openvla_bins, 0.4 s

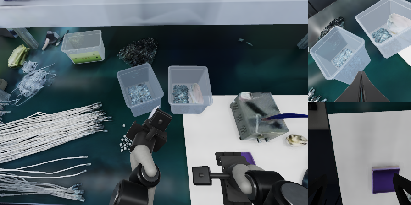R 207 232 458, 2 54 84, 4 -84 54, 89. L -4 50 500, 22 -56 80, 86 50 11, 1. Camera 669, -3 -49 -87

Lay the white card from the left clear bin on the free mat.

128 128 128 128 128 128 253 133 164 135 138 125 172 0
